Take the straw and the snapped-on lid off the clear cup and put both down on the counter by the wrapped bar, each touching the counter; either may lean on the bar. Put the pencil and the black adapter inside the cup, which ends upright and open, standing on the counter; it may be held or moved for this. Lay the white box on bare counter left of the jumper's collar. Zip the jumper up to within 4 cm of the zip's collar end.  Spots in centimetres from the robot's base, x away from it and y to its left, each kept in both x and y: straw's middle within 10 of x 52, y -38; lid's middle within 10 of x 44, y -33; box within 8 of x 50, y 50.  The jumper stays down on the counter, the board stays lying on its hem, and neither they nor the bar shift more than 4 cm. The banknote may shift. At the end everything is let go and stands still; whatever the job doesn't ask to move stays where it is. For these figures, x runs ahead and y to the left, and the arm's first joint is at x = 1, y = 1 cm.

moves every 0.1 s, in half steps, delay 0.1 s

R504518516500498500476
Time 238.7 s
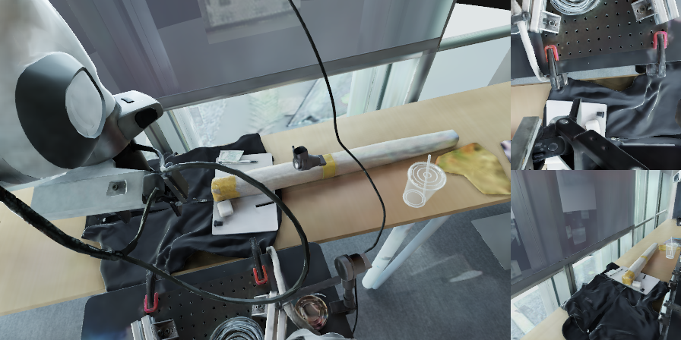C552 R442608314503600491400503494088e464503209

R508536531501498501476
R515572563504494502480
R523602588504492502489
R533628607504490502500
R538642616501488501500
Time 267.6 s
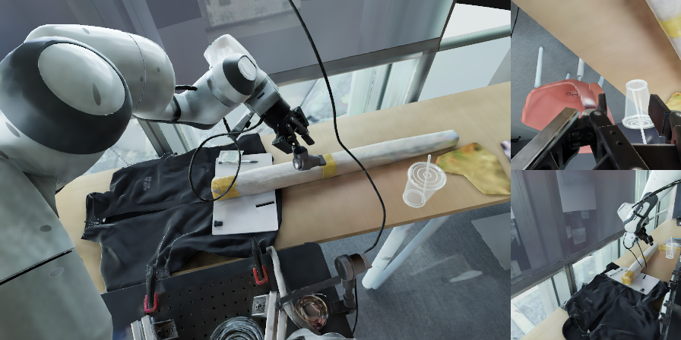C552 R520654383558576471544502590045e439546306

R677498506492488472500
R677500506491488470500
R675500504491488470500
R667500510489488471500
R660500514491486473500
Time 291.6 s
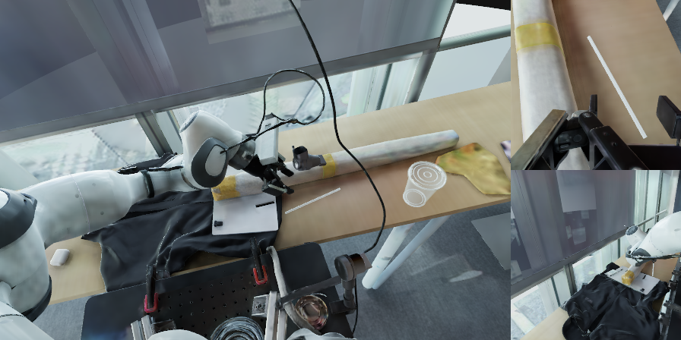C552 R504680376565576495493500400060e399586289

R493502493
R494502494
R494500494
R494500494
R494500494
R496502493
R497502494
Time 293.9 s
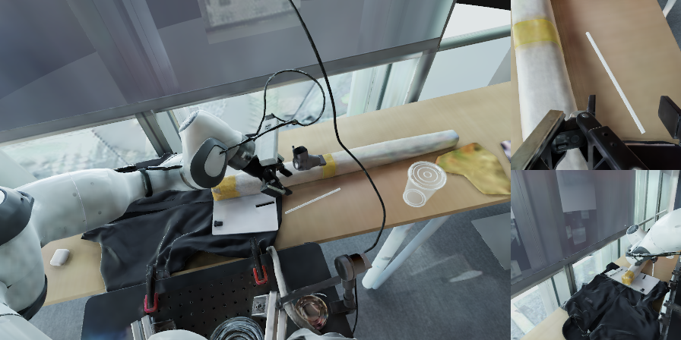C552 R504680375564577495492500400067e400584290

R640480513499510499517e579484577
R664476518499512499508e598482589
R669476524499512499500
R658482524500510503500
R645486522500508503500e613486572
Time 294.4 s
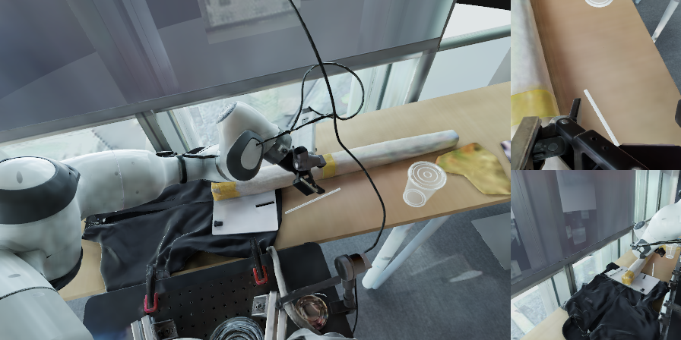C552 R531676374566575490485500401088e412584301

R630494515500500500500e600484556
R617500510500492500500
R606512501499484501500
R602520494499482501500
R601524490499480501500
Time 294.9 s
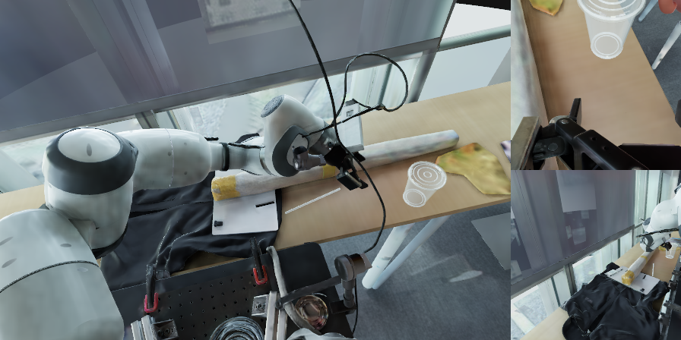C552 R557674374568572492487500401088e430583311

R602526488499480501500
R589524492500484503500
R579522496501488504500
R568520505503492506500e582490516
R559522510501496507500e579492513
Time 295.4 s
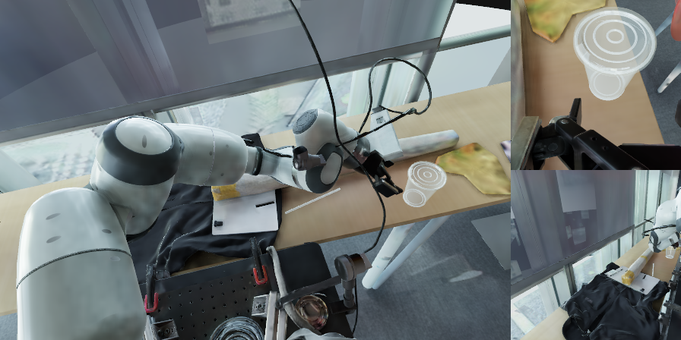C552 R577676369572570498497499400088e444583315

R548522513501498507500
R539520512500498508500
R522518512500498508500
R508518509498498507500
R498518507498498507500
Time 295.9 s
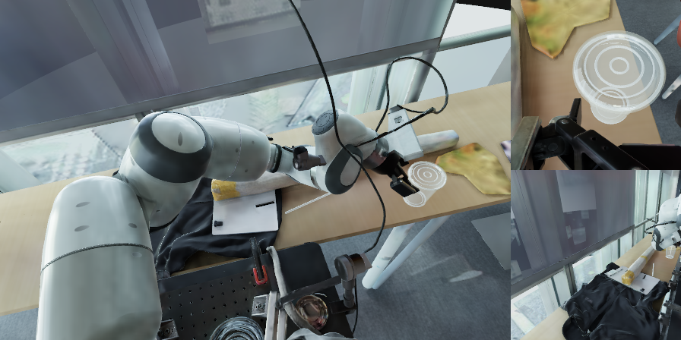C552 R586676370571570499498500400088e453582317

R493520507498498507500
R493520504497498506500
R494518503497500506500
R499516501
R500512500
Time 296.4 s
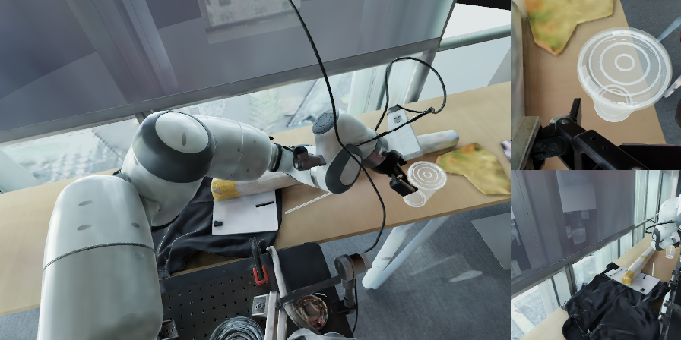C552 R585678371570571500500500400088e454582317

R501508499
R500504497
hold
hold
hold
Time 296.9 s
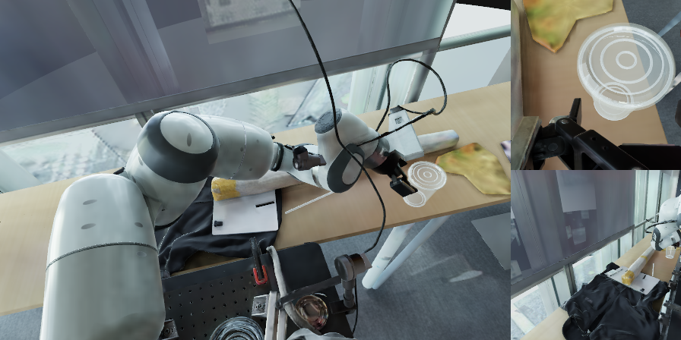C552 R585679371569572499499500400088e455582317

hold
hold
Re483524497
Re469550494
Re456578489
R504496504500498494500e451596483
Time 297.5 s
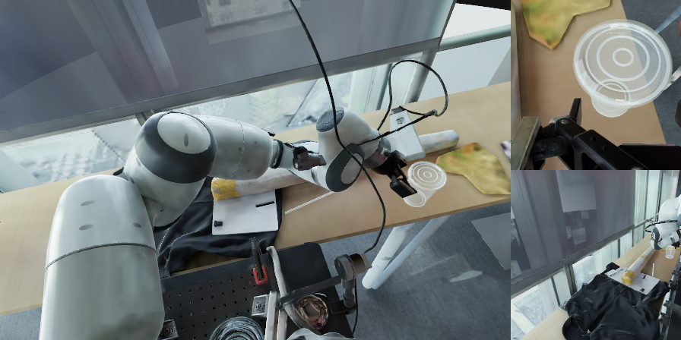C552 R585679370567574498498499400088e454584316

R506502506500496492500
R507508504500496492500
R508508500
R508502500
R506492503
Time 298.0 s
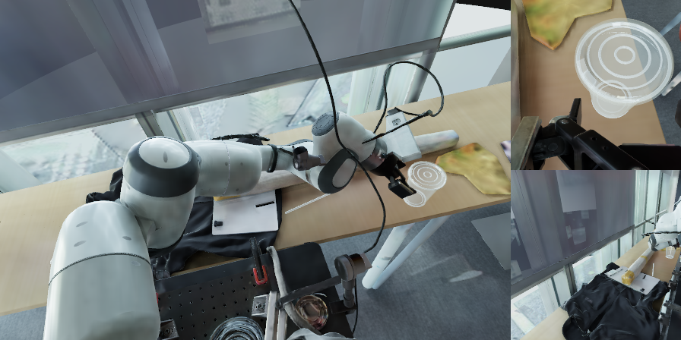C552 R585680370570571499500498400088e448595315

R500490506
R496492504503502506500
R493498501
R493502498
R493502498
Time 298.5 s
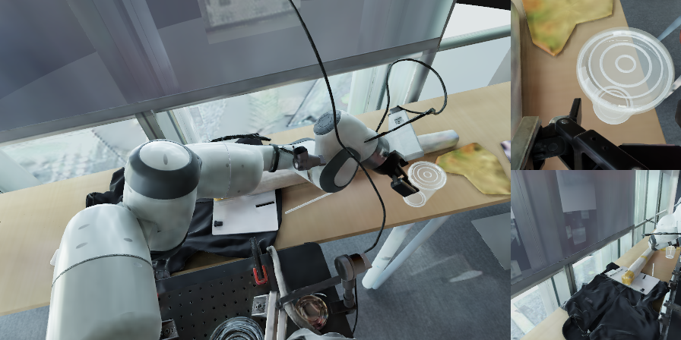C552 R586678371571571499499499400088e448596314

R493502498
R494502497
R494504497
R496504496
R499502496
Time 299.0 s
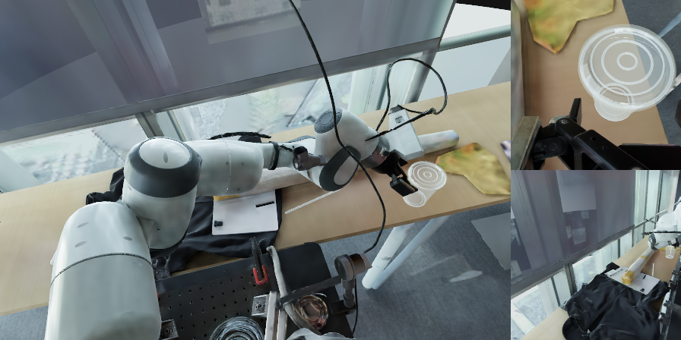C552 R586678371569572499499500400088e448595315

R500500494
R502498496
R502498496
hold
hold
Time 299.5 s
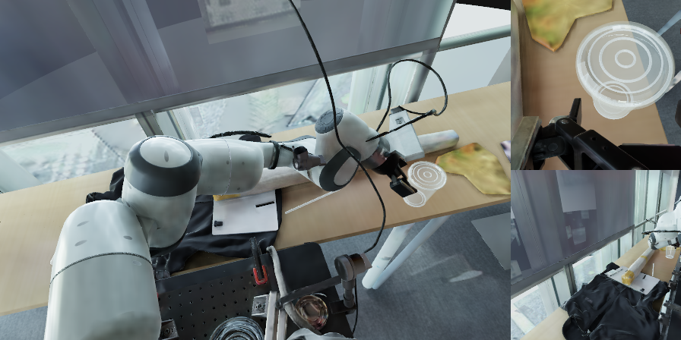C552 R585679371569573499498500400088e449594315

hold
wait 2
R507500502
R514502503
R520504503
R524504505e538478508
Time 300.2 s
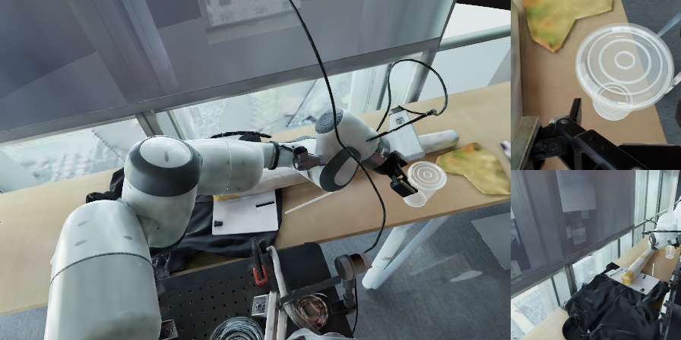C552 R586679371569572499499500400088e449594315

R525504506e542472510
R524506510
R521504513506502503500
R518502513506502503500
R517504512e535480505
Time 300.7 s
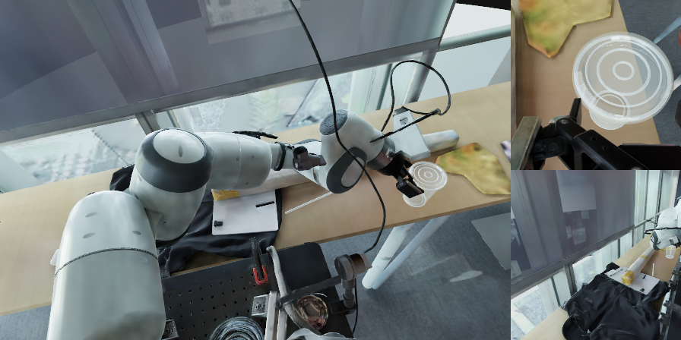C552 R589678370570572499500498400088e453591316

R518508510e535480505
R518510508
R520508506506504503500
R517506506504506502500
R513508507504506502500
